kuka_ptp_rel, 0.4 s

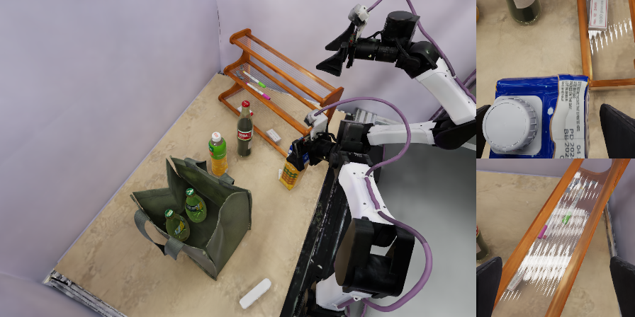R joints -13 40 68 -37 -11 -8, 244 -328 398, 99 -2 -17, 0 -99 11, 90. L joints -75 94 72 -18 -41 -28, 208 -89 202, 78 -38 -50, -45 -89 -2, 90. Camera 177 438 874, 25 -50 -83, -90 -44 0

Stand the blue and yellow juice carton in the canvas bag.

L: PTP_REL {A1 0.13, A2 -0.15, A3 -0.07, A4 -0.02, A5 0.25, A6 0.22}
L: GRIP(90.3)
